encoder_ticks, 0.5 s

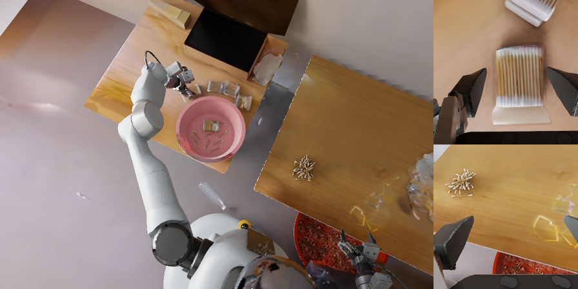R joints -120 72 73 135 24 -29 -34, 291 -338 196, 77 21 -60, 27 -96 0, 98. L joints 159 45 -61 -34 -93 -5 47, 603 517 34, 38 -31 -87, -65 -76 -1, 69. Camera 109 138 1314, 22 11 -97, 44 -90 -1
682,2862,2875,3589,2324,1717,1657,98,3860,2557,1349,1656,986,1993,2586,69

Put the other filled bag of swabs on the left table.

682,2862,2875,3589,2324,1717,1657,98,3650,2488,1410,1454,1077,2045,2562,69
